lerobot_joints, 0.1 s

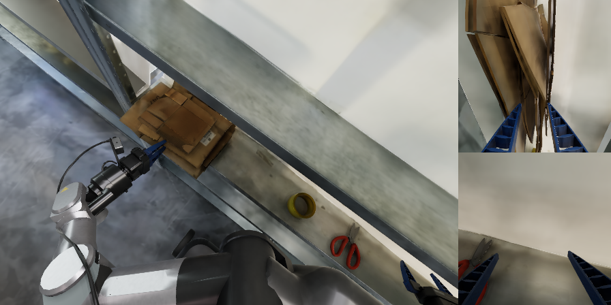R joints 19 -23 -34 -142 123 -72 70, 337 -327 124, 77 19 -60, 26 -97 2, 101. L joints 43 48 15 -61 2 -68 -49, 152 579 69, 98 -4 -21, 21 -1 98, 37. Camera 8 333 735, 38 8 -92, 59 -79 18
{"right_j1.pos": 18.7, "right_j2.pos": -22.6, "right_j3.pos": -33.7, "right_j4.pos": -141.7, "right_j5.pos": 123.4, "right_j6.pos": -71.5, "right_j7.pos": 70.1, "right_grip.pos": 100, "left_j1.pos": 43.1, "left_j2.pos": 47.6, "left_j3.pos": 14.8, "left_j4.pos": -60.6, "left_j5.pos": 2.0, "left_j6.pos": -67.7, "left_j7.pos": -48.9, "left_grip.pos": 37}

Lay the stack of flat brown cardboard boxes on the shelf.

{"right_j1.pos": 18.7, "right_j2.pos": -22.6, "right_j3.pos": -33.7, "right_j4.pos": -141.7, "right_j5.pos": 123.4, "right_j6.pos": -71.5, "right_j7.pos": 70.1, "right_grip.pos": 100, "left_j1.pos": 36.7, "left_j2.pos": 45.9, "left_j3.pos": 13.8, "left_j4.pos": -51.9, "left_j5.pos": 2.0, "left_j6.pos": -75.0, "left_j7.pos": -47.5, "left_grip.pos": 25}
